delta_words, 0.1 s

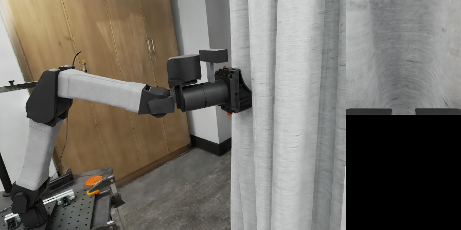R 180 184 559, 96 3 28, 28 1 -96, 0. Camera 469, -5 31 95, 99 16 0

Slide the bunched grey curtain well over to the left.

R left 1 down 1 away 24 cw 1
